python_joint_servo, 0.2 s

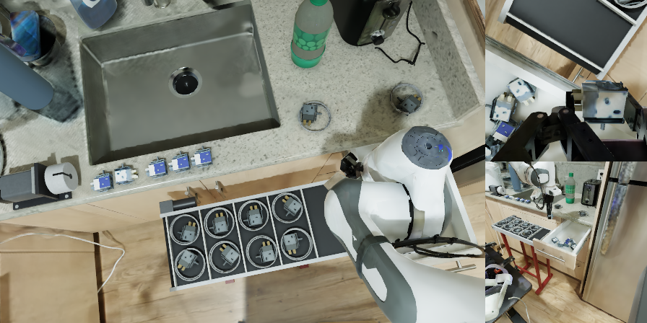R joints -8 21 3 -120 0 141 44, 590 -53 21, 2 3 -100, 77 64 3, 51. Camera 444 181 850, 26 5 -97, -4 -100 -6
arm.servo_j([-0.146, 0.359, 0.048, -2.087, -0.002, 2.469, 0.763])
arm.gripper.move(0.051)

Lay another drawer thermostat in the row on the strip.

arm.servo_j([-0.076, 0.336, 0.113, -2.015, -0.072, 2.352, 0.657])
arm.gripper.move(0.011)
